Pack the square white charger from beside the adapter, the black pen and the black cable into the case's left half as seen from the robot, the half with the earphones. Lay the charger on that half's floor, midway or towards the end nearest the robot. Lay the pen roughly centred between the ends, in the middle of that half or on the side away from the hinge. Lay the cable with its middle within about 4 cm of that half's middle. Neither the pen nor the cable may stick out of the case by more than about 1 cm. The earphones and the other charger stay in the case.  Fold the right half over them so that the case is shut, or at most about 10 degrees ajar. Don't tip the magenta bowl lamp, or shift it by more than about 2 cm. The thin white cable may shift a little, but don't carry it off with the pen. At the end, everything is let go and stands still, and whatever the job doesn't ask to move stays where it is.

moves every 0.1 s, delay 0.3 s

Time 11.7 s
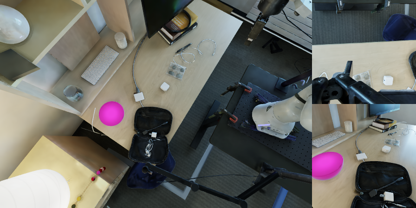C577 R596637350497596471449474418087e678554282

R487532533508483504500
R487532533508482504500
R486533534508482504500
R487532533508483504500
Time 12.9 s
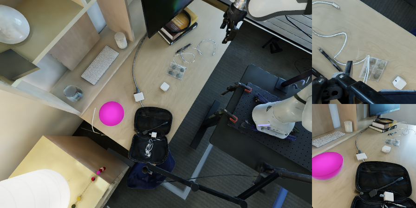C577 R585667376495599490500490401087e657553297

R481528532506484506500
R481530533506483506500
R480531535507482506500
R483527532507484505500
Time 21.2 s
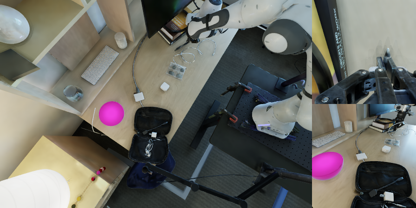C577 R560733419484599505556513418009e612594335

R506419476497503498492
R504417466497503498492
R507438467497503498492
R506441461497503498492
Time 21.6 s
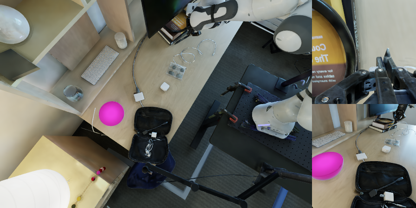C577 R558715419484599504556513418009e615585330

R504455455496505498492
R501463449496507498492
R498469444496508498492
R503477455496506498492
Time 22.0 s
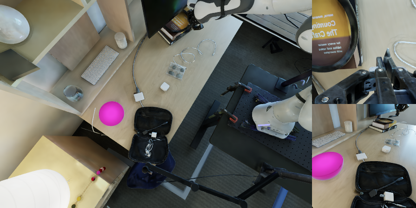C577 R555698413484599504555512417009e619575322

R503482454496506498492
R503486454496507498492
R501488449496508497492
R502489457497506498492
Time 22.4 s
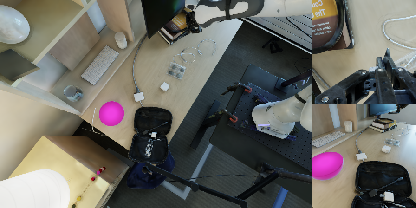C577 R550693401484599502551510414009e622570316

R500488455498506498492
R500488454498507498492
R497489450498507499492
R500489460498506499492
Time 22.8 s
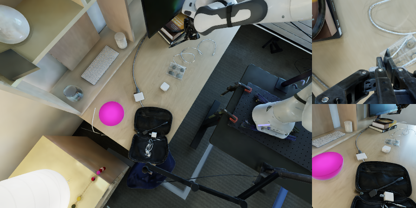C577 R547692389485599499546506412009e623567312

R499490459499506500492
R498490458499507500492
R495491453499507500492
R498491461499506499492
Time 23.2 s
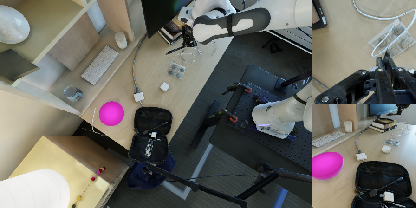C577 R543692378486599497542503409009e624565308

R497491460499506499492
R497492459499507500492
R495493454499507500492
R498493463500506500492
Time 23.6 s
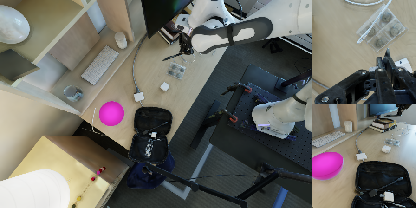C577 R539692367487599496538501408009e624564304

R497493461500506500492
R496494460499506499492
R494495456499507499492
R497494465499506499492
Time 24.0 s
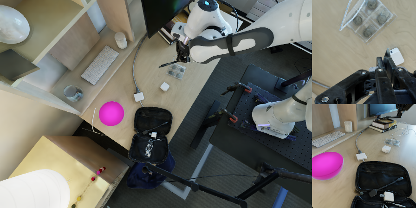C577 R534692355486599495534500406009e624563301

R497495464499506500492
R496496463499506500492
R493497458499507499492
R496496465499506499492
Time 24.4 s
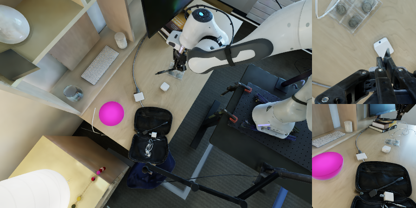C577 R530693344487599493529497404009e623563299

R494497464499506499492
R493499464499507499492
R491501461498507499492
R493501469499506499492
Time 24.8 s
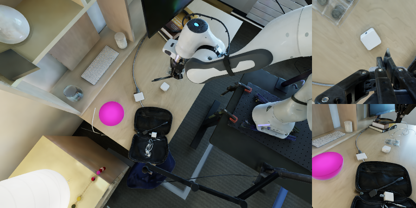C577 R526693333487599491525495403009e622563296

R491503468499506499492
R488504467499507499492
R484505462498507499492
R487503470498506500492
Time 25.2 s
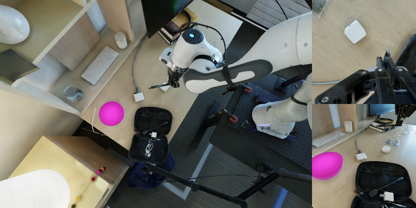C577 R522695322488599490521493403009e621564294

R485504469498506500492
R484504467498507500492
R481504461497508499492
R484503468498507500492
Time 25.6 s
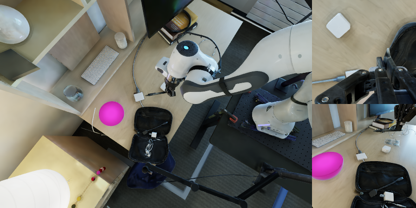C577 R518697312488599489518491402009e618565292

R484503466497507500492
R483504465497508500492
R481505461497508499492
R485503469497507499492
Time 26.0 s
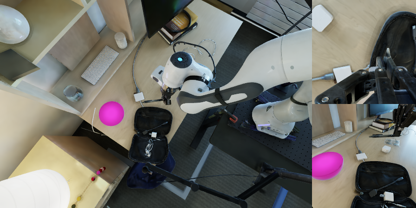C577 R513699301489599487513489402009e614567289

R485504467497507499492
R486505465497508499492
R485505460497508499492
R489503467497507500492
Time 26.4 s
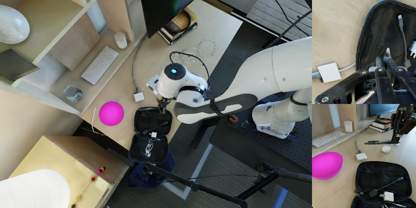C577 R509701291489598485509486401009e611570287

R490504465498506500492
R491505463498506500492
R491506458498507500492
R493504466498506500492
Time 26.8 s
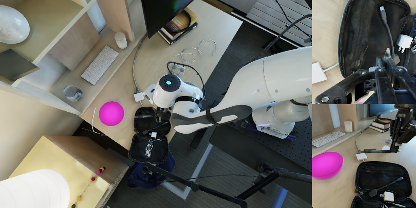C577 R505704280489598484504484401009e608572284

R495505465498505500492
R497505463498505499492
R498506459498505499492
R498504466499504500492
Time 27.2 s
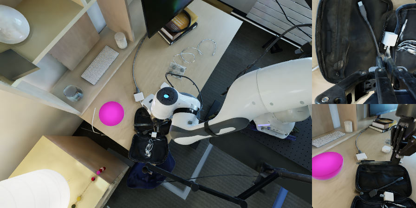C577 R503707269489598482501482402009e605575280

R500505464499504500492
R503506463499505500492
R504506461499505500492
R504504467499504500492
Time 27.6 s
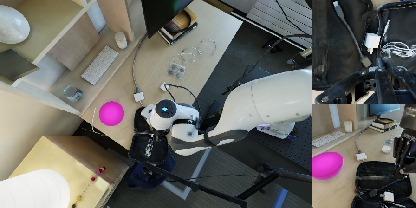C577 R503710257489598481500481402009e603577276

R503503471499504500492
R502502475499504500492
R502501479499504500492
R502500481499504500492
